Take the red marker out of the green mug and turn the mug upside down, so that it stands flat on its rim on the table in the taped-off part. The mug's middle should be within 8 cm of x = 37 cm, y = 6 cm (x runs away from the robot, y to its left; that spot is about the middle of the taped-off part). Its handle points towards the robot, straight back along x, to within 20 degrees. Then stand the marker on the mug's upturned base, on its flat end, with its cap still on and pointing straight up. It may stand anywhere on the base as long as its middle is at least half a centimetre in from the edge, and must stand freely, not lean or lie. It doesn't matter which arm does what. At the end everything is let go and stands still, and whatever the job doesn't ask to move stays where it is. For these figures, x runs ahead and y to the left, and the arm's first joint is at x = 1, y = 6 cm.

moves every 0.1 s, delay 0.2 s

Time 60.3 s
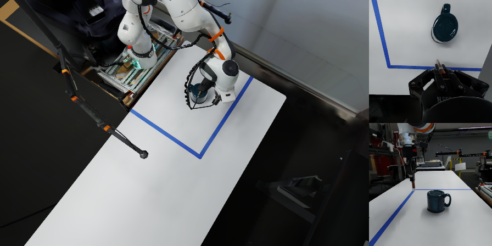C574 R550788365500600502555499584018e475654428

R465486531498503500490
R466488529498503500490
R475490521498503499490
R479492517498503499490
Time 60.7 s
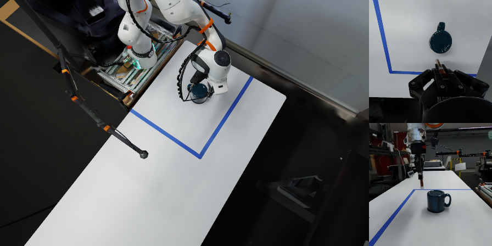C574 R540785375499600502555499584018e465650432

R483494514498503499490
R486496512498503500490
R489496510498502500490
R492496507
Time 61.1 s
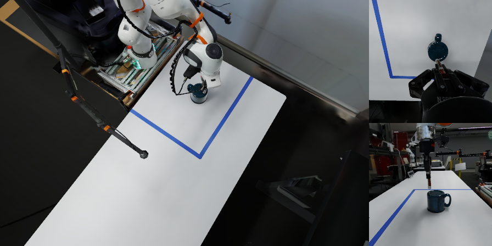C574 R533784382500600502555499583018e456648435

R494495504498502500490
R495495503498503500490
R496495502498503500490
R496495501498503500490
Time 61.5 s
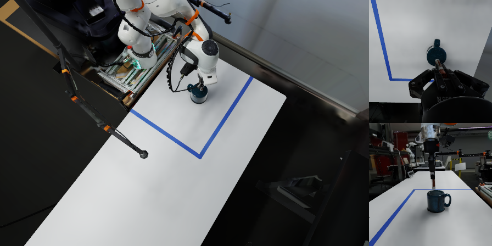C574 R530785385499600502555499584018e453647436

R496495501498503500490
R498495498498503499490
R501495496498503499490
R502495494498503500490
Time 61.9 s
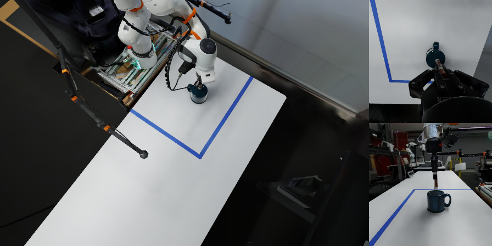C574 R528785388500600502555498584018e450647437

R502495493498503500490
R503495493498503500490
R503495493498503500490
R502496493
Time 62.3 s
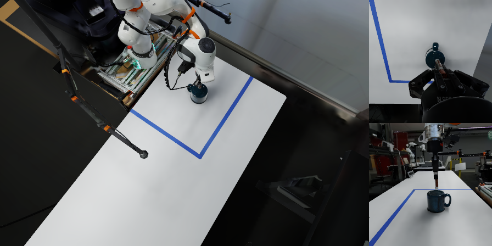C574 R528784388500600502556499583018e449647438

R502497494
R502498495
R501499496
R501499497
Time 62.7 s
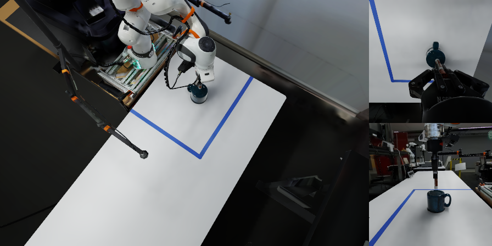C574 R529783387501600500557499582018e449647438

R500500498
hold
hold
hold
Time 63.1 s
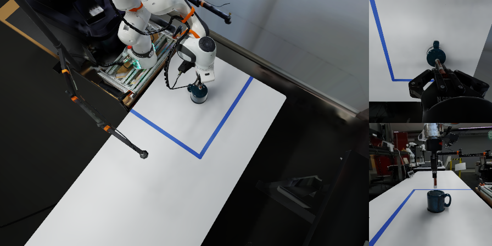C574 R529783386501600500557500582018e449647438

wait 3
R499504500
R500507500
R500509500
R501511499
R502511499
R504511499
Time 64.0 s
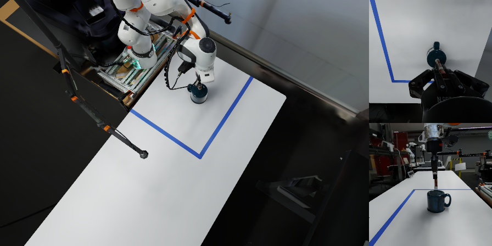C574 R528785387499600501557500582018e451647437

R504511499
R504511499
R504508500
R504505500
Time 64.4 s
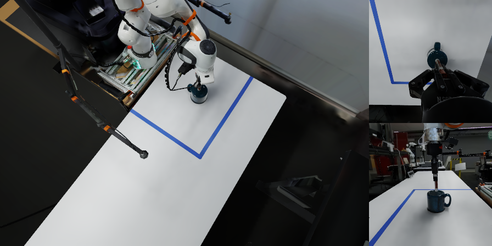C574 R528788386498600500557501582018e453647436

R505503501
R505501501
R505501501
R504501502
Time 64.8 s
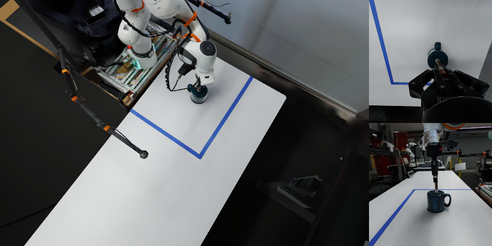C574 R528789386498600500557501582018e454648436

R502502502
R501502503
R500501503
R499501503
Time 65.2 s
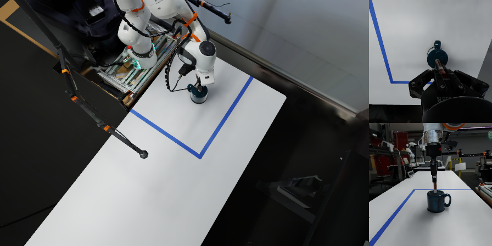C574 R529789385500600500557500582018e455648436

R499500502
hold
hold
hold
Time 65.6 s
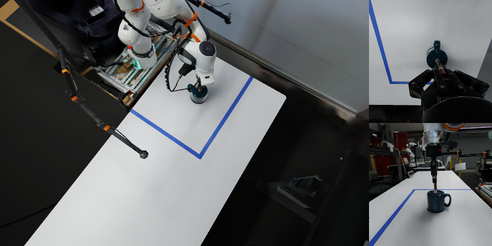C574 R529790386500600500557500582018e455648436

hold
R499499500500500500530
R499499500500500500530
R500499500500500500530
R500499500500499500521
R500499500500499500511
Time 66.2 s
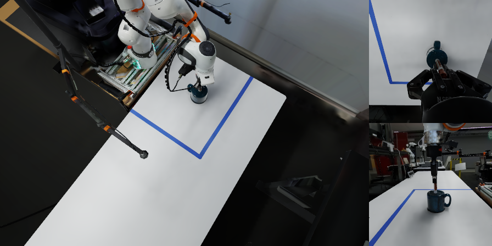C574 R529790386500600500557500582037e455648436

hold
hold
hold
hold
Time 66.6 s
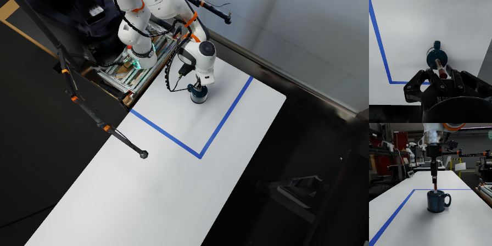C574 R529789386500600500556500583048e455648436

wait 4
R499496501500500500540
R499492501500500500540
R499480501500500501537
R498469501500500501527
R497455501500500501518
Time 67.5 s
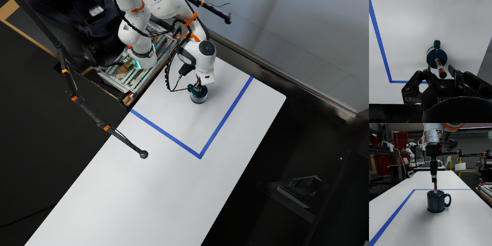C574 R530788386501600500556499583070e452647437

R498443499499501501508
R498439498
R497440497498502502500
R496452497498502503500
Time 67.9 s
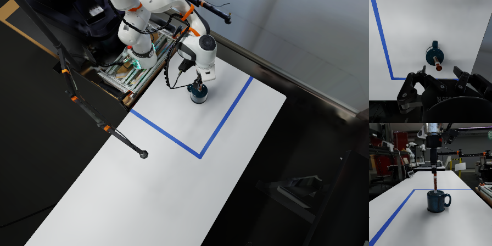C574 R530775387502600502556497583088e443647440

R495465495498502503500
R495480494498502504500
R496491494497502504500
R496497493497502504500
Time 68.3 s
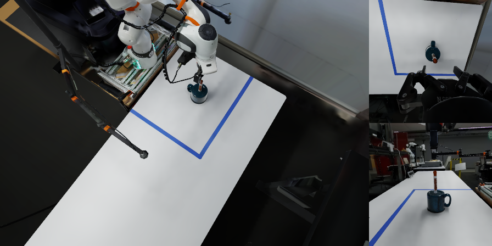C574 R530763388504600502555496583088e435648443

R497498493497502505500
R497499493498502504500
R497499493498503504500
R498499494498502504500
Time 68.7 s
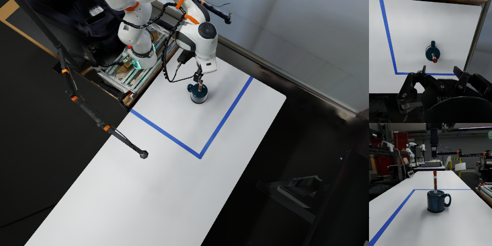C574 R529762388503600502555497583088e434648444

R500499495498501503500
R501500497
R502501498
hold
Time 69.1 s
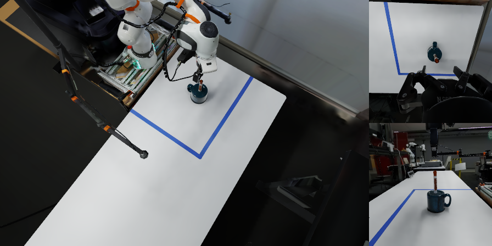C574 R529761386500600500556500583088e435648444

hold
hold
hold
hold
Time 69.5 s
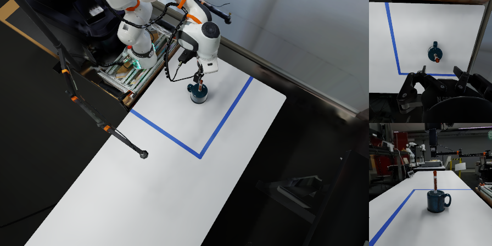C574 R529762386499600500557501582088e436647444

hold
hold
hold
hold
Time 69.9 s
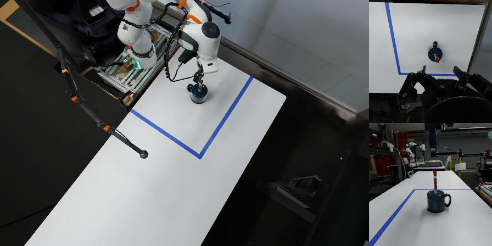C574 R529762386499600500557501582088e436647444

hold
hold
hold
hold
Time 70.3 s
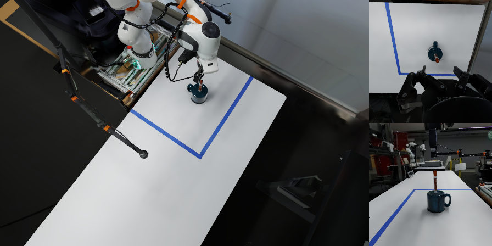C574 R529762386499600500557501582088e436647444

hold
hold
hold
hold
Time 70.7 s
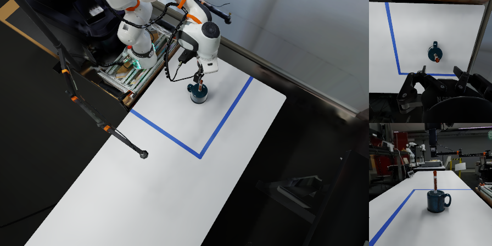C574 R529762386500600500557501582088e436647444

done
